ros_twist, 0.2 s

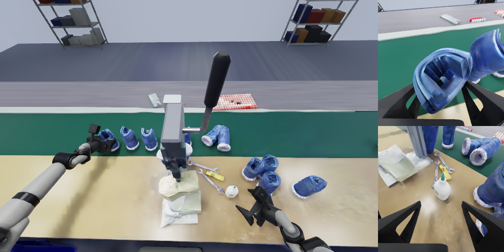R 345 -379 72, 58 58 -58, 71 -70 0, 89. L 632 308 81, 80 -19 -57, -22 -98 1, 73. Camera 172 -161 739, 65 3 -76, 2 -100 -2

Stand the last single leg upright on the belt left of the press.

right_twist: {linear: {x: 0.000, y: 0.000, z: 0.000}, angular: {x: 0.00, y: 0.00, z: 0.00}}
right_gripper: {position: 0.090}
left_twist: {linear: {x: 0.012, y: 0.006, z: -0.023}, angular: {x: 0.00, y: 0.00, z: 0.00}}
left_gripper: {position: 0.032}
